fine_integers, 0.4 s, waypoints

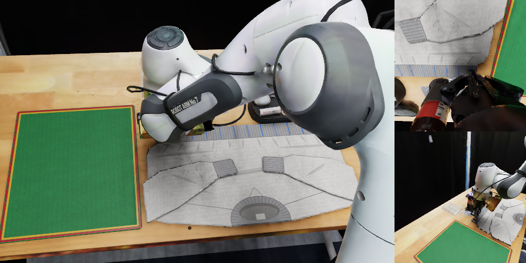R 577 202 22, 8 0 -100, -7 100 0, 0. Camera -8 214 856, 57 -10 -81, -6 -100 8
57670,20222,2162,-1041,30594,-15,46

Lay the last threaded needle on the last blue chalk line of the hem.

57706,20056,2136,-1028,30601,-57,1637
